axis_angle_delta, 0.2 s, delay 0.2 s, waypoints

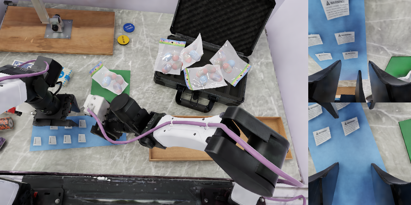R 227 111 20, 21 79 -58, 97 -25 0, 53. L 247 203 41, 1 -8 -100, 100 -2 1, 47. Camera 13 4 707, 41 -9 -91, 0 -100 9

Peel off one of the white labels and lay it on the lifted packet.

right position: -0.1 -0.3 -1.4; rotation: -0.39 0.61 -0.69 1.1; gripper: 5.2
left position: -0.2 0.0 -1.0; rotation: 0.21 0.95 -0.23 0.9
